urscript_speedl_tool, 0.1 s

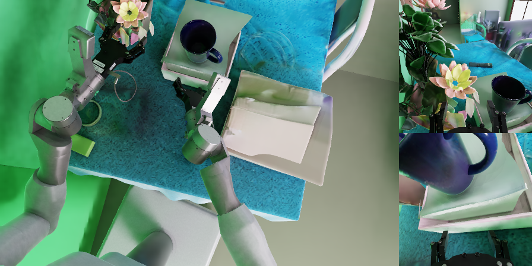R -41 915 311, -16 59 79, 82 53 -23, 70. L -177 707 374, 49 24 84, 86 0 -51, 70. Camera 968, -1 98 18, 100 1 0

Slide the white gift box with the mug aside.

speedl(in_tool([0.023, -0.040, -0.142, 0.03, -0.03, -0.36]), a=5) # right
rq_move(0) # right
speedl(in_tool([-0.051, 0.021, -0.057, 0.12, 0.02, -0.18]), a=5) # left
rq_move(0) # left
